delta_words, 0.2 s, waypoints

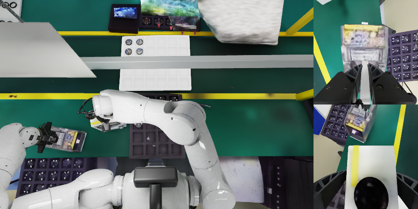R -265 886 132, -34 94 -9, -25 0 97, 88. L -539 951 36, 1 100 0, -17 0 -99, 14. Camera 1113, 0 97 23, 100 0 0

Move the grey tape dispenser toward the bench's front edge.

R left 7 down 7 away 4 tipaway 0 close 41 L left 15 near 7 ccw 4 close 14
